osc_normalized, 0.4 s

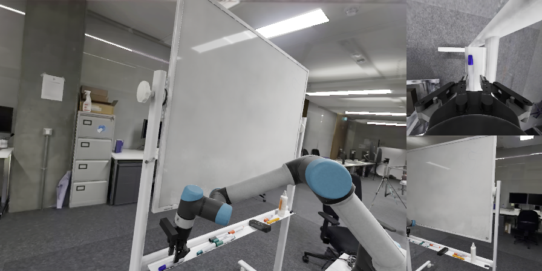R 506 608 31, 21 2 -98, 98 4 21, 32. Camera -119 1051 568, 78 -63 -6, -61 -78 15

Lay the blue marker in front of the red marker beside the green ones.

[-0.006, 0.005, -0.022, 0.000, 0.000, 0.000, 0.24]
